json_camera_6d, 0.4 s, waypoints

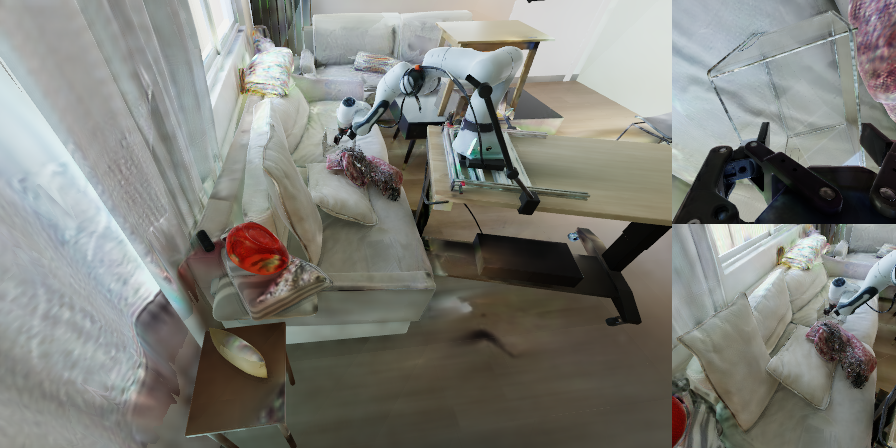R 31 -533 1908, -9 32 94, -56 77 -31, 86. Camera 1098, 0 -71 -71
{"arm": {"position": [0.031, -0.533, 1.908], "rotation": [0.821, 0.561, -0.108, -0.564, 0.765, -0.311], "gripper": 0.086}}

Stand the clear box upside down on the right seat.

{"arm": {"position": [0.047, -0.522, 1.906], "rotation": [0.899, 0.428, -0.096, -0.436, 0.851, -0.292], "gripper": 0.086}}
